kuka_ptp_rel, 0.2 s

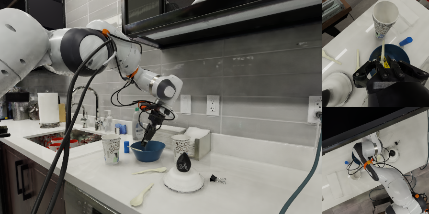R joints 1 43 8 -70 15 95 45, 648 168 92, -33 31 -89, 64 77 2, 34. Camera 104 -437 345, 74 67 -10, 67 -74 -1

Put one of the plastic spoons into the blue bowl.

PTP_REL {A1 -1.21, A2 -6.10, A3 0.07, A4 -8.21, A5 -1.89, A6 3.85, A7 -7.80}
